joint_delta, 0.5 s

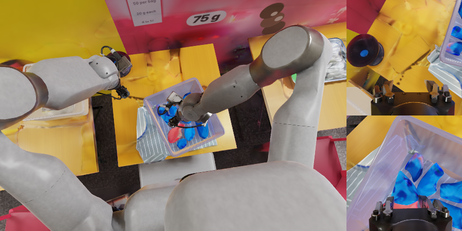R joints -135 -76 64 113 131 -11 19, 339 -2 131, 7 26 -96, 72 -68 -13, 49. L joints -70 -73 135 -105 -111 25 6, 487 200 247, 20 0 -98, -83 -54 -17, 68. Camera 127 26 1129, 23 -3 -97, -15 -99 0

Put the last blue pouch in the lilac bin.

R406491528439464501525486 L500500500500500500500501
